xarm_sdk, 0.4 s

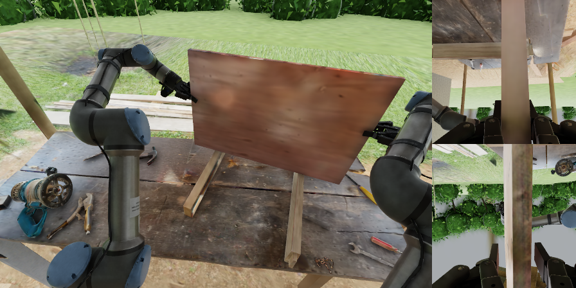R 598 -563 392, 17 98 -8, -98 17 -1, 40. L 725 139 375, -16 -85 -49, 98 -17 -2, 26. Camera -113 -142 844, 74 16 -65, 22 -98 0
right.set_servo_cartesian([598.2, -562.9, 392.1, -173.7, 85.1, -93.7])
right.set_gripper_position(387)
left.set_servo_cartesian([725.5, 139.3, 375.4, -177.9, 60.4, 81.8])
left.set_gripper_position(254)

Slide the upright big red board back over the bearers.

right.set_servo_cartesian([601.1, -563.2, 379.7, -173.0, 84.7, -92.1])
right.set_gripper_position(384)
left.set_servo_cartesian([716.8, 137.7, 382.5, -179.0, 60.2, 81.5])
left.set_gripper_position(0)
